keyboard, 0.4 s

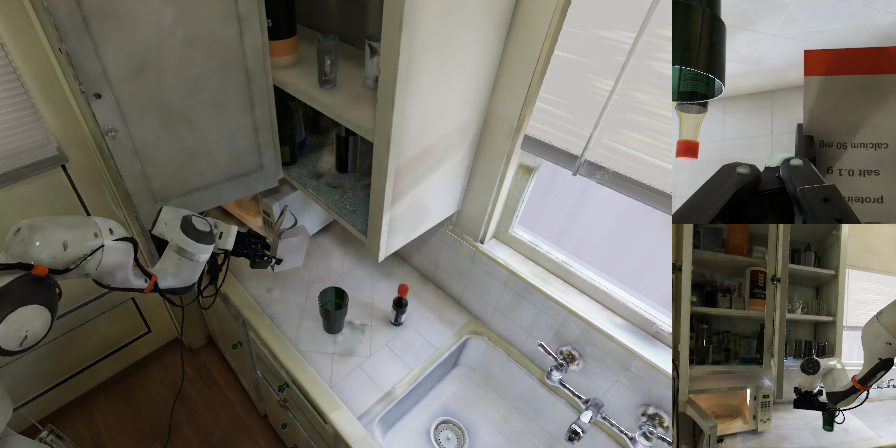R -171 865 808, 75 62 23, -27 -2 96, 42. Camera 1098, 0 68 74, 100 0 0

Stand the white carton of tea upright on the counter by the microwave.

> f47 w3 e2 l2 x39
